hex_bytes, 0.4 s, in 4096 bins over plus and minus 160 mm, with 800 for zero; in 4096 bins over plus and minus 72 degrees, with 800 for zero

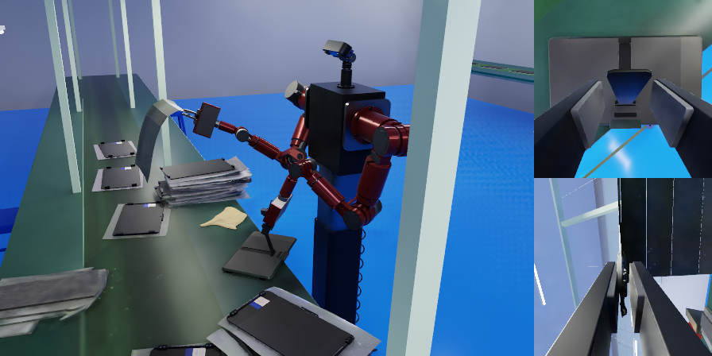R -378 473 2183, -93 -37 -9, -35 92 -18, 9. L 3 814 1660, -38 92 13, 34 0 94, 43. Camera 935, 0 34 94, 100 0 0

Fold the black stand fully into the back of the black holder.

A4FA424067117C57BDFFF78A7F379A7FC7F67FBF12
